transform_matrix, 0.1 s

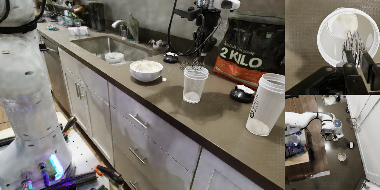R 563 -124 180, 0 0 -100, 47 88 0, 15. Camera -35 -488 404, 56 65 -51, 77 -64 2
matrix: -0.882 0.472 0.001 0.563 0.472 0.882 -0.003 -0.124 -0.002 -0.002 -1.000 0.180; gripper: 0.015

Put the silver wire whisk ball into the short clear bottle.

matrix: -0.881 0.473 0.001 0.557 0.473 0.881 -0.002 -0.125 -0.002 -0.001 -1.000 0.151; gripper: 0.000
